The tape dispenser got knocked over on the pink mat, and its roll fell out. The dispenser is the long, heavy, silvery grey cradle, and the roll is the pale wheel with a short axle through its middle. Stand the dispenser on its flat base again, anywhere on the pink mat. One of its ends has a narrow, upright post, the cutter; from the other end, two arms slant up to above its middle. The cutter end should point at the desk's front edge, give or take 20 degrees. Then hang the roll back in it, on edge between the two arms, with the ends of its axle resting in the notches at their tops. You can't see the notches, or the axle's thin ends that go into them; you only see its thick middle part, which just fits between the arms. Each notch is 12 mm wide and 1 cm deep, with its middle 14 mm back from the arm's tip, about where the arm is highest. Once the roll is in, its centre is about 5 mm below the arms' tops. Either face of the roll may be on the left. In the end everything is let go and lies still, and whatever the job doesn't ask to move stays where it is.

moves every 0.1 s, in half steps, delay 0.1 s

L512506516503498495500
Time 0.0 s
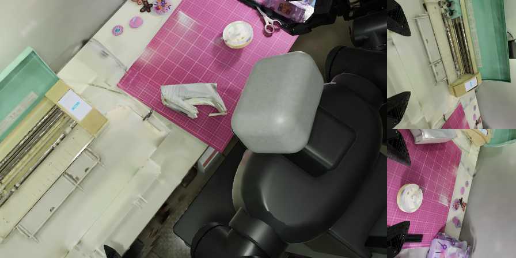C574 R565748411421558523527499596093e630729316 L431746238460556573588500548092e539730197

L525512531506496489500
L546522561512492481493
L561530577516490473493e537494515
L571534592519490470489e540492515
L574536589516492470492
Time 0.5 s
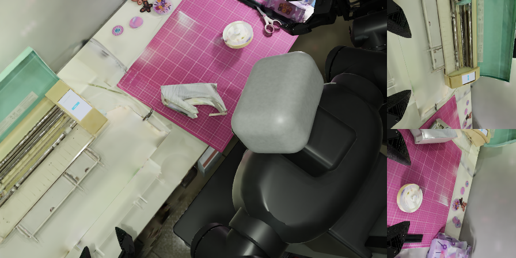C574 R565748411421558523527499596093e630729316 L440751250463555575583482553086e543730199

L575536594519490470490
L572532596520490471493
L577538587517490468491
L576538585516490467493
L576540585516490467491
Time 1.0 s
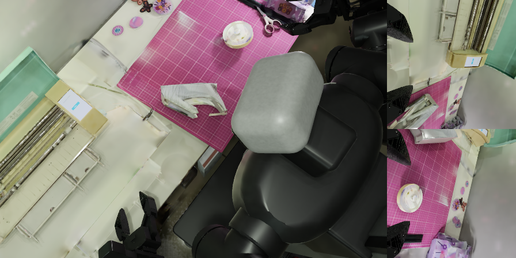C574 R565748411421558523527499596093e630729316 L458759274469550581568453556073e553725200

L576540588517490468493
L577542589519490467491
L578540591519492467493
L578540591519492467491e513488496
L580538592519490467493e510492499
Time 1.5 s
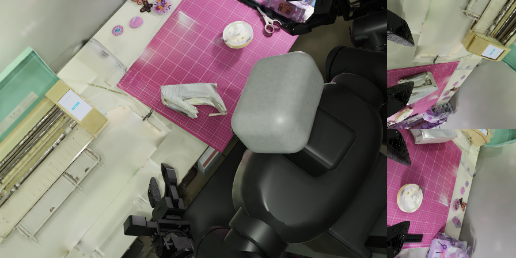C574 R565748411421558523527499596093e630729316 L475768296474545585546428552061e558721199

L583540592519490467491
L584538594519490467493
L578536594519490467491e499510514
L577534592519492467493e489516512
L568532579516494473492
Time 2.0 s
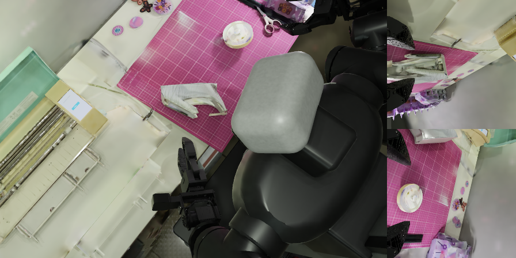C574 R565748411421558523527499596093e630729316 L492777318475537590519411542049e560721202

L559526566513494478495
L537516547508494485500e488514508
L528512534506498489500e480514499
L516506518
L508502506
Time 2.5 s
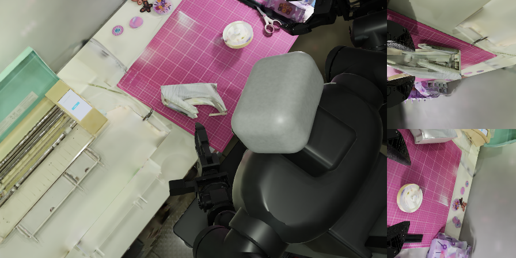C574 R565748411421558523527499596093e630729316 L503782331477533592503406535043e558725205

hold
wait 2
L493510519
L489518539
L486520550e460536525
L487520552e452536521
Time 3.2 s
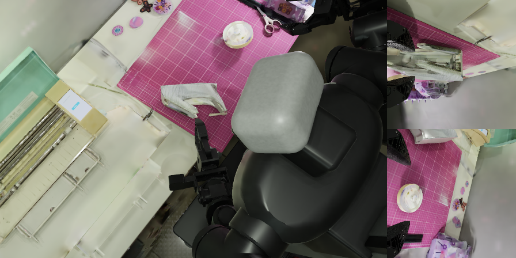C574 R565748411421558523527499596093e630729316 L501785337476533591502406534043e555729209

L493520546
L495516542
L491514538e462522518
L491512538e455524513
L497508535500502500493
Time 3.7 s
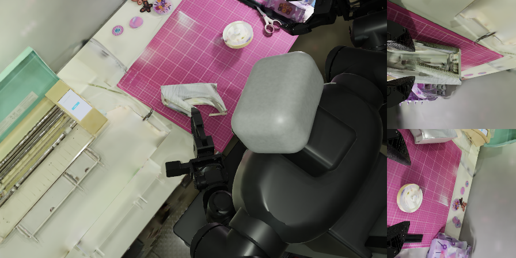C574 R565748411421558523527499596093e630729316 L498789346476533591503406535043e546735214

L497504535501502499493
L494492529500500497484e465514509
L494482524500500494487e460512498
L499478523502502496481
L497476524503502495486
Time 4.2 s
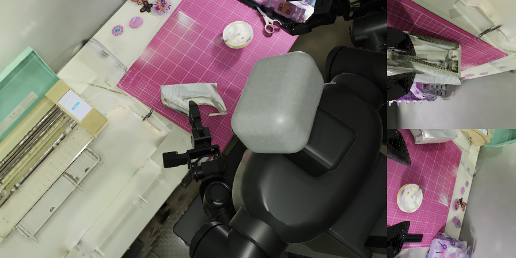C574 R565748411421558523527499596093e630729316 L497788352477534591500406535026e539738216

L494472527503502495484e466510507
L493476525502500493487e457510503
L495486515501500499481
L497494505501500501483
L497500500500500500485
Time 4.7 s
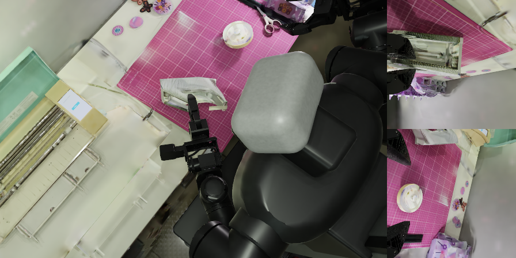C574 R565748411421558523527499596093e629730316 L496784357480533592496406533015e533740217

L497500500500500500485
L499500499500500500485
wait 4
R499510501491506505500 L497498505491502502490
R497520500482514510500 L495496512483502502490
R494528500476518516493 L496492522474504504490
R493530501474520516493e496502496 L496492528467504505490e448514535
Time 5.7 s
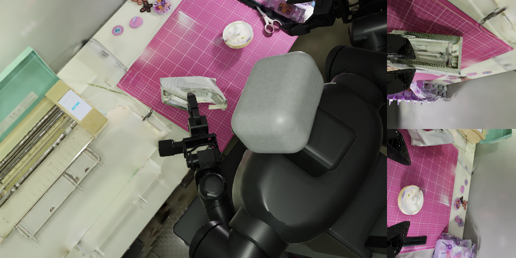C574 R565750411420556523533509594092e628731316 L496783359481541589497409541014e531741220

R494532503472520517490e499500499 L495492531464504502490e436516549
R497536497472518514493 L495494531463504501490
R497536500472522517492 L495492531463504498490
R493532501473522518494 L494492532463504498490
R494532503472522517492e483508499 L493490531466512498490e427496581
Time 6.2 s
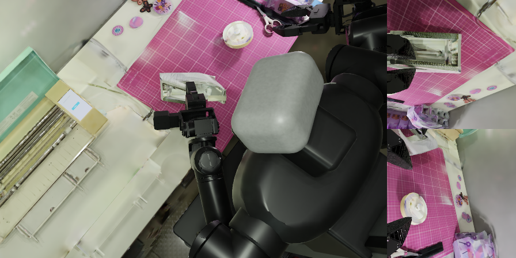C574 R563759411417550525546537581080e624733315 L495781365484568572499427568013e521743234

R496530504472522517495e489506502 L493490528469518498490e406490575
R500532503474520516493 L489490521476528503490
R497532503472522517495 L488490516484532503490
R494530503472522517492 L484490512490534504489
R497530505473522518494 L481488512493536504489e398466527
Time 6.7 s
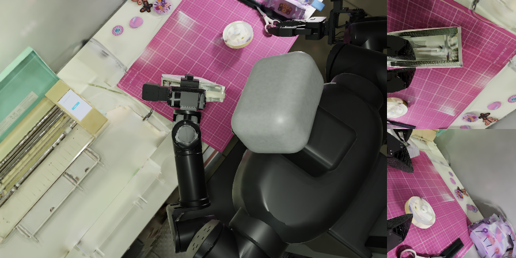C574 R562767411415544529552562559070e618736315 L495782368499584555514446583011e503740249

R500534503472522517492 L480490510493536504489e392458526
R501538501471520515495 L480492510494536508490
R501536499471520515492 L487496512493536507490
R499534501472522517494e513494494 L492498509493536504490
R500536500472522517492e515492492 L495504515490528507490e445446549
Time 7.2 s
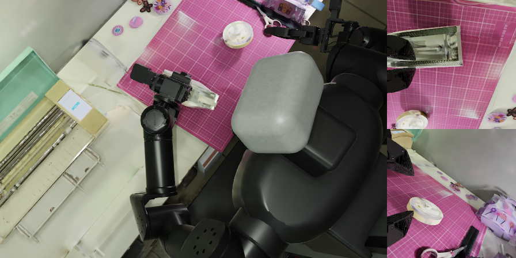C574 R561775412415539535550581531060e618736315 L493783369514588545541453578011e484731257

R503542497471520515495 L499510520487522509490e456446558
R500538497471520515493 L502514520487514512490
R497534500472522517495e509494495 L502516517487508512490
R497538497472520517492 L503516516488504508490
R499544493469518514494 L504516513490504507490e491468538
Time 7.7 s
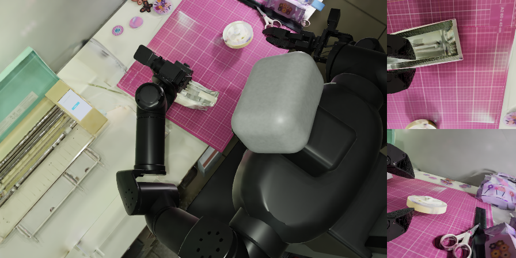C574 R560783413417536542540592501050e619735314 L494785372514593533554465576013e478722269

R496530498477516513494e510494496 L505518514491502508490e490466533
R493520498484512509500e514492495 L505520514491502508490
R499518493490504504500 L504516510496500504490
R500500500500500500500 L500500500
R500500500500500500500 L500500500500500500490
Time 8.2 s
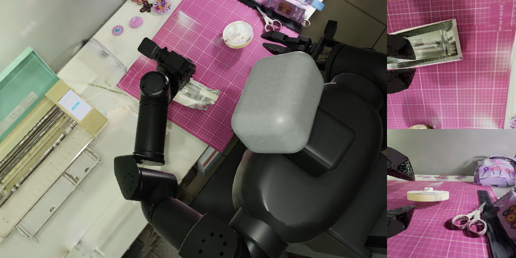C574 R560789413418536545531593483044e621734313 L495786374512596527556471578013e477717275

L495498497
R500504497 L495498497
L495498497
L497500500
hold
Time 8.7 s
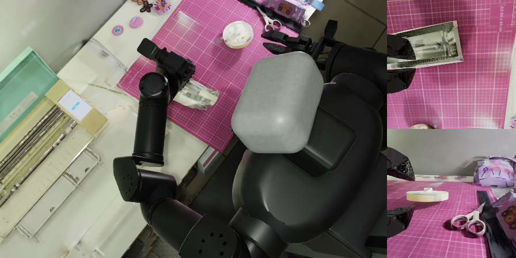C574 R560789413418536545531593483044e621734313 L495786373512595527556471578012e476717274

R484512503 L499502501500500500507
R470524511500504500500 L498504504
R459526518 L501506507499500501514
R457524517500504503500e503500516 L501506510e488480511
R459518520e517496522 L501508507500500503508e484478509
R460520506 L494514500
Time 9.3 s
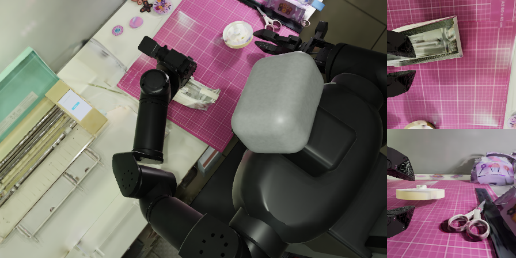C574 R553794417420535549530594482044e618736315 L496786376513595528555470578022e476716276

R468518510 L493514498
R472512517 L493512498
R484504512500500500474e521492521 L491492492
R493502504499500499474e536484516 L488474487e472484487
R499502490497496497462 L487452482e463478482
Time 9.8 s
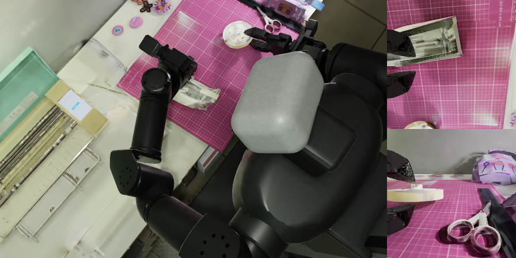C574 R546796420420535548530594481024e620735320 L495784374512596527555471578023e473714274

R499496493499498499475 L490440482
R503496497500498497483 L494438473506500497500
R503492497501500499483e534482508 L494440463512498492500
R504486499500500500483e541478509 L491448436521494487507e448510388
R499486490 L493454415528490480507e452516350
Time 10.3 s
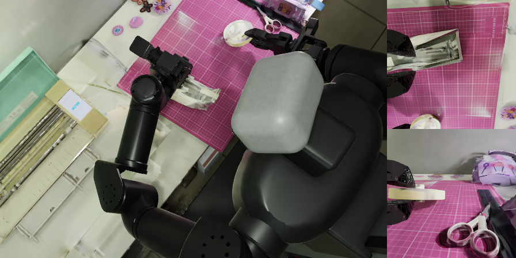C574 R546794420420535548530594481018e626732321 L492768366516592535552462577024e465712259

R499482496 L490460399530490479508
R500478500 L493460399531490478505
R503484503e529480509 L493456402532488479506
R501494501e532478515 L491458400530488479505
R499502493 L492464408525490480505
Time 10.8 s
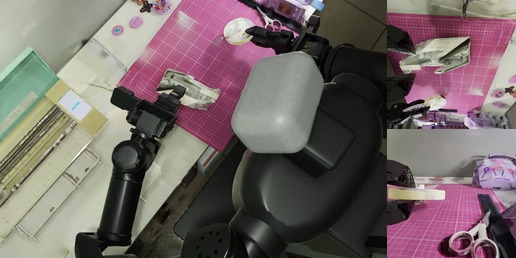C574 R547790420420536548530593481018e631729322 L490756343527574562534432565034e459712221

R497502494 L491468417524490484500e524458371
L494480439516494488500e522464408
Re519486512 L498488456509496492500
Re519486512 L498494480504498496500
R499502493 L503500492
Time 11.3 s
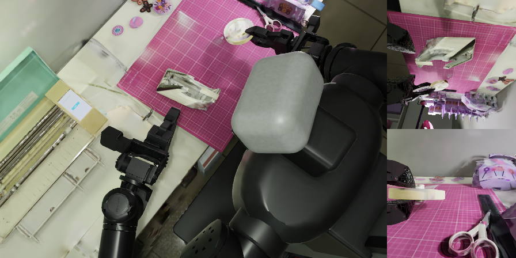C574 R546791420419536547531593481018e633728324 L488751329529562573524422557037e463704199

L504500499
R501498504
R503500503
L504500502
hold
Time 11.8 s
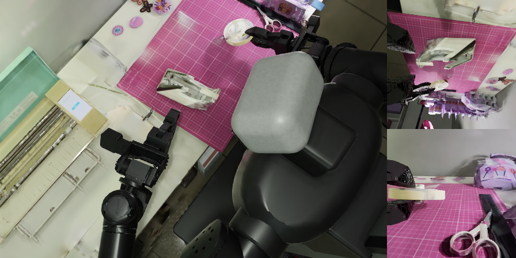C574 R546791419419536547531593481018e634727324 L488751329530562573524422557037e463703198

hold
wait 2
R492482491507494493490
R484466482513490488490
R472438466524480482490
R466424456532474476490e544460490
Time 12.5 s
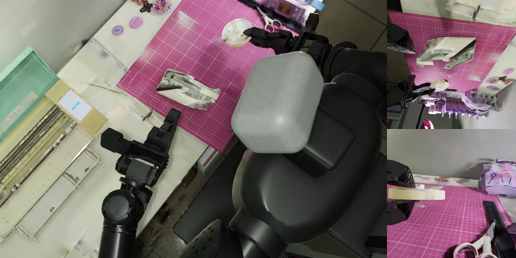C574 R544786416419538545537592490018e637725323 L488751329530562573524421557037e463703198

R459420448537472472490e547456496
R455430438536470471490
R451440436534470472490
R451448439537470472490
R448456436537470472490
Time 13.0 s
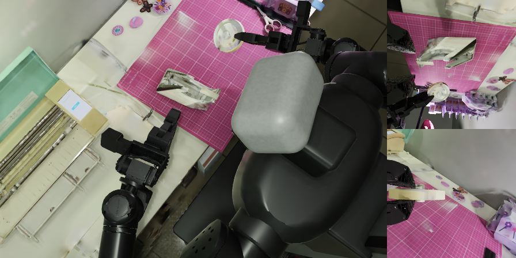C574 R532768402420546538558574533018e646716323 L488751329530562573524421557037e463703198

R447462435534470472490
R444466435534470472490
R444466435535468474490
R440466433535468474490
R440466433537470475490
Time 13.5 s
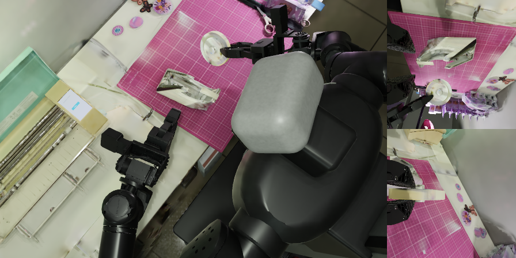C574 R520761386424557533561541568018e646715333 L488751329530562573524421557037e463703198

R436470426537470475490e462528569
R434480420535470474490
R435482427531472480490
R441486434526476484490
R459492454519484488490
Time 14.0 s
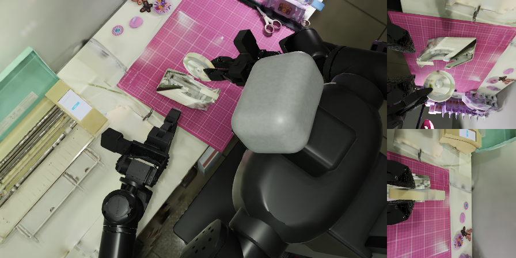C574 R507759368431564533547505588018e635721348 L488751329530562573524421557037e463703198

R467488466512488495490
R482492486507494499490
R492494497
R497496503
R497496503
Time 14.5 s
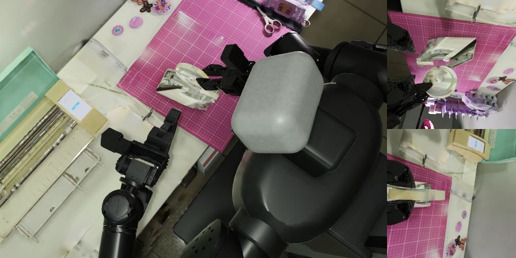C574 R503758363431564532542500591018e628726352 L488751329530562573524421557037e463703198

R497496503
R498496504
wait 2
R494514505
R491528508
R493540507
R494542505
R496542504
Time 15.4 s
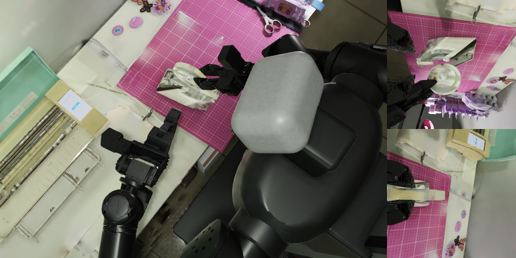C574 R501762366430563533543499590018e628726352 L488751329530562573524421557037e463703198

R497542500
R499536499
R500534497
R500522497
R503512497
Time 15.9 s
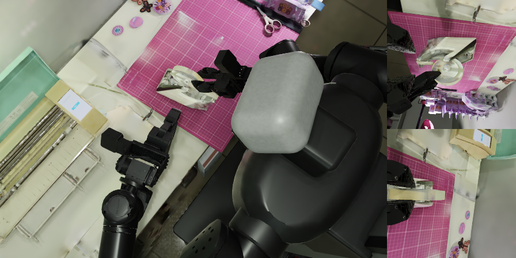C574 R500771366431564533543499590018e628726351 L488751329530562573524421557037e463703198

R503504497
hold
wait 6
R500508500
R499516499
R500522497
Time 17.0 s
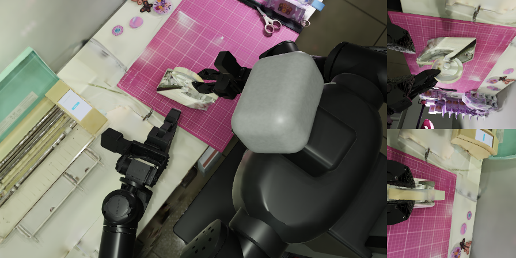C574 R500772366430564533543499590018e628726351 L488751329530562573524421557037e463703198

R500520497
R500516500
R500512500
R500510500
R499510499
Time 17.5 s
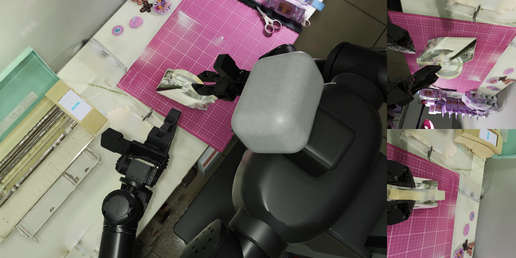C574 R500776366431564533543499591018e628726351 L488751329530562573524421557037e463703198

R499506499
hold
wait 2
R500502500499502499533
R500502500499502499533
R499500501500500500528
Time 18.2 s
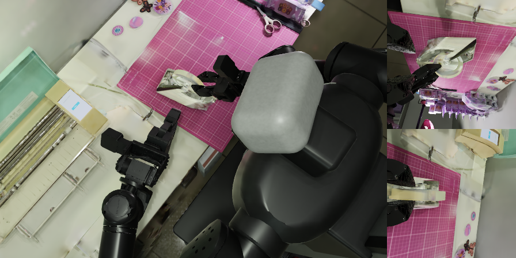C574 R500777366431564533543500590030e628726350 L488751329530562573524421557037e463703198

R499498501500500500511
hold
hold
hold
hold
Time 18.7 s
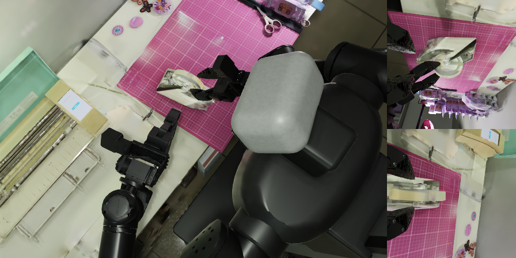C574 R500777366431565533543500590049e628726350 L488751329530562573524421557037e463703198

R510486496
R519474491
R532464485
R538458482
R545454487500500500507
R549452491500500500507
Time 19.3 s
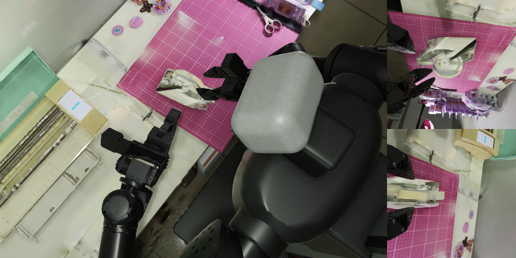C574 R506768363431564533543500590050e633722350 L488751329530562573524421557037e463703198

R551458497500500500515
R549462501500500500512
R541474501500500497512
R530482500501500499507
R516492499
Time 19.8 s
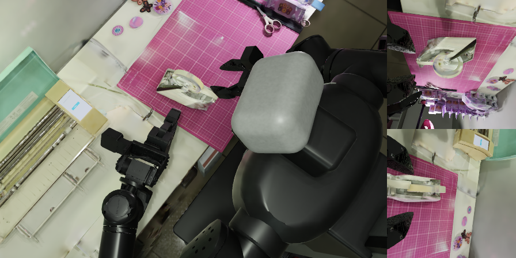C574 R516759363431564533543500590067e644712350 L488751329530562573524421557037e463703198

R509500498
hold
hold
hold
hold
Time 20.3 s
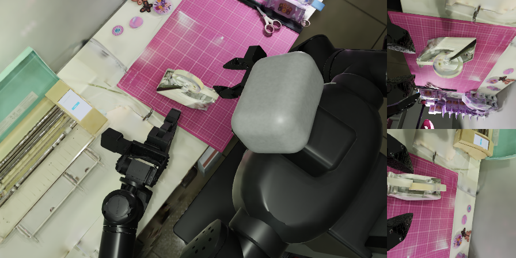C574 R517758363431564534543499590069e645710350 L488751329530562573524421557037e463703198

hold
hold
hold
hold
hold
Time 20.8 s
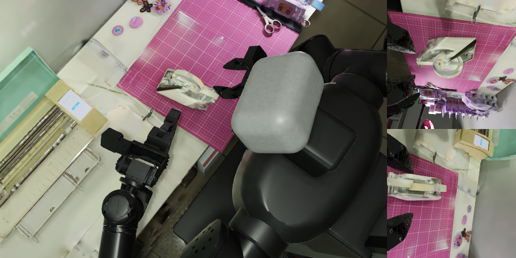C574 R518758363431564534543499590069e645710350 L488751329530562573524421557037e463703198

hold
hold
hold
hold
hold
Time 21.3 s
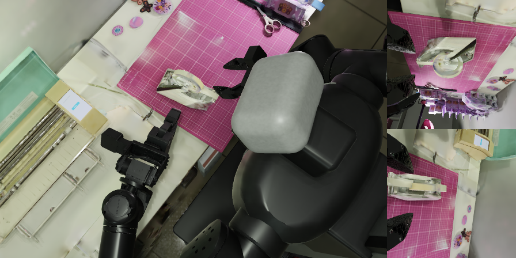C574 R518758363431564534543499590069e645710350 L488751329530562573524421557037e463703198

done
